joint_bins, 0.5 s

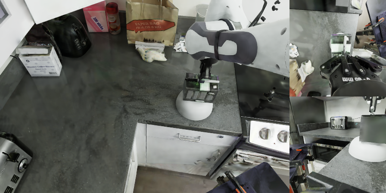R joints -3 5 -12 -119 1 123 -74, 535 -142 181, -4 -1 -100, -84 54 3, 10. Camera 136 301 836, 52 -25 -81, -43 -90 0

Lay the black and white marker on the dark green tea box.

127 131 127 126 127 132 127 1
